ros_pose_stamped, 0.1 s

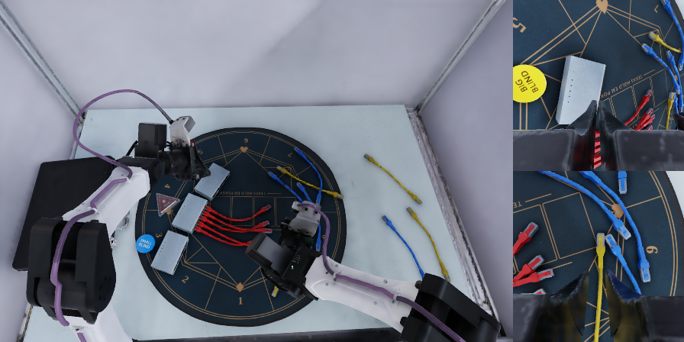R 296 -70 48, 77 -26 -58, -32 -95 1, 19. L 464 171 86, 50 -56 -66, -26 -83 50, 0. Camera 63 48 837, 47 -2 -88, 0 -100 2
right_pose: {position: {x: 0.2961, y: -0.0696, z: 0.0478}, orientation: {x: 0.878, y: -0.140, z: 0.451, w: 0.078}}
right_gripper: {position: 0.0192}
left_pose: {position: {x: 0.4641, y: 0.1709, z: 0.0863}, orientation: {x: 0.910, y: -0.048, z: 0.290, w: 0.291}}
left_gripper: {position: 0.0000}

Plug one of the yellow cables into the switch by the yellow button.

right_pose: {position: {x: 0.2951, y: -0.0697, z: 0.0456}, orientation: {x: 0.879, y: -0.139, z: 0.449, w: 0.081}}
right_gripper: {position: 0.0203}
